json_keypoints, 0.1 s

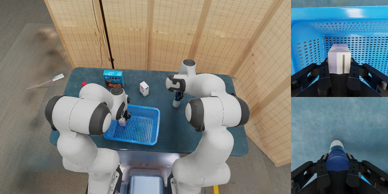R 543 -192 148, 0 0 -100, -100 -2 0, 42. L 356 188 73, -1 -1 -100, -7 -100 1, 37. Camera -191 -4 1203, 55 4 -84, 9 -100 2
{"right": {"points": [543.2, -192.4, 268.2, 574.6, -191.5, 148.3, 512.3, -193.0, 148.1]}, "left": {"points": [357.4, 189.2, 192.9, 353.8, 159.7, 73.1, 357.6, 216.9, 72.7]}}

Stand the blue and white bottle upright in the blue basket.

{"right": {"points": [527.1, -173.6, 322.7, 537.8, -173.5, 202.6, 515.5, -174.0, 202.7]}, "left": {"points": [368.1, 185.0, 183.5, 367.4, 174.6, 63.5, 368.4, 194.7, 63.5]}}
